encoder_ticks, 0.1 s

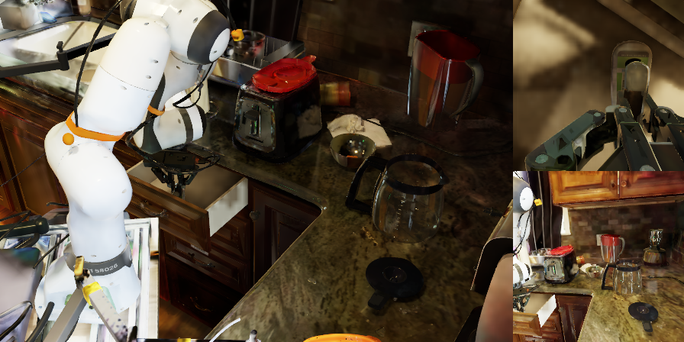R joints 26 32 34 -141 -59 159 34, 148 413 -115, -1 -1 -100, -98 22 0, 17. Camera 202 -937 902, 10 81 -58, 99 -13 0
2341,2408,2434,447,1380,3854,2437,17

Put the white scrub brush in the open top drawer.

2339,2400,2436,442,1381,3856,2436,0
